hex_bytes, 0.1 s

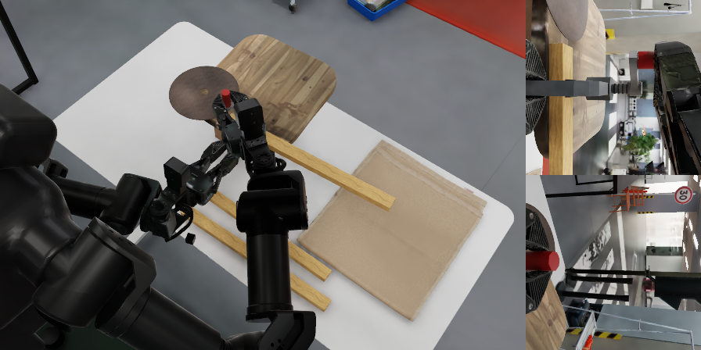R -90 939 814, -35 17 92, 94 -2 35, 18. L -81 1063 771, 57 7 82, 82 0 -57, 14. Camera 1270, -1 84 54, 100 1 0

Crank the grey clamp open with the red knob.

7EE81A7AF800800800FFF7FB803800800800800FFF
